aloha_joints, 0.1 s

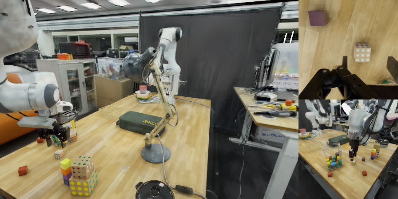R joints -10 34 25 -133 -39 161 23, 465 179 65, 0 2 -100, -40 91 1, 66. Camera 155 -488 490, 83 46 -30, 49 -87 2
[-0.172, 0.591, 0.431, -2.314, -0.688, 2.807, 0.410, 0.75]

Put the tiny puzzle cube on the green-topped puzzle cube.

[-0.169, 0.595, 0.431, -2.299, -0.702, 2.784, 0.435, 0.75]
